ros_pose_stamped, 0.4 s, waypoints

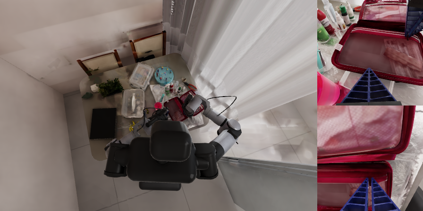R 339 -201 62, 5 2 -100, -87 -49 -5, 8. L 351 -60 54, 57 -61 -55, -73 -68 1, 0. Camera 34 20 1237, 30 0 -95, 3 -100 0
right_pose: {position: {x: 0.3388, y: -0.2007, z: 0.0624}, orientation: {x: -0.863, y: 0.504, z: -0.016, w: 0.019}}
right_gripper: {position: 0.0080}
left_pose: {position: {x: 0.3505, y: -0.0600, z: 0.0536}, orientation: {x: 0.808, y: -0.348, z: 0.435, w: 0.191}}
left_gripper: {position: 0.0000}

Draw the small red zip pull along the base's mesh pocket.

right_pose: {position: {x: 0.3340, y: -0.2034, z: 0.0624}, orientation: {x: -0.861, y: 0.509, z: -0.016, w: 0.019}}
right_gripper: {position: 0.0000}
left_pose: {position: {x: 0.3507, y: -0.0599, z: 0.0538}, orientation: {x: 0.809, y: -0.349, z: 0.433, w: 0.189}}
left_gripper: {position: 0.0004}
